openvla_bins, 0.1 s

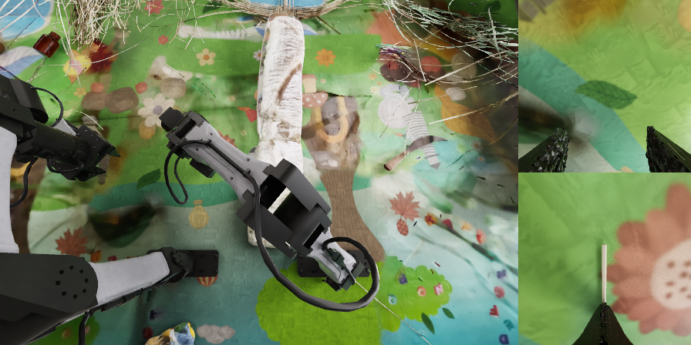R -129 -28 636, 2 19 98, 60 -79 14, 0. L -374 -27 507, -1 18 98, 61 -78 15, 52. Camera 635, 1 -18 -98

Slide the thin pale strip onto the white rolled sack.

128 128 128 128 128 128 0 128 128 128 128 128 128 139
